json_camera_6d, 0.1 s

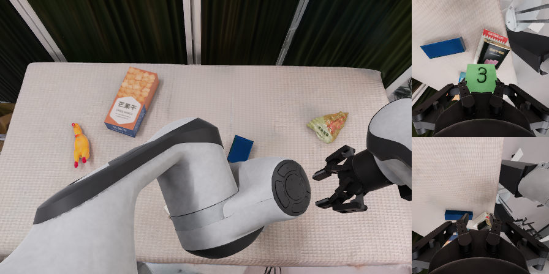R 252 114 656, -48 44 75, -9 83 -55, 54. L -16 119 667, -37 17 91, -52 77 -36, 57. Camera 837, 0 -39 -92
{"right": {"position": [0.252, 0.114, 0.656], "rotation": [0.870, 0.335, 0.361, -0.093, 0.832, -0.548], "gripper": 0.054}, "left": {"position": [-0.016, 0.119, 0.667], "rotation": [0.769, 0.608, 0.199, -0.519, 0.775, -0.361], "gripper": 0.057}}

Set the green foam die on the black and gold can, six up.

{"right": {"position": [0.252, 0.114, 0.656], "rotation": [0.870, 0.336, 0.361, -0.094, 0.831, -0.548], "gripper": 0.054}, "left": {"position": [-0.016, 0.153, 0.649], "rotation": [0.650, 0.628, 0.429, -0.532, 0.778, -0.334], "gripper": 0.017}}
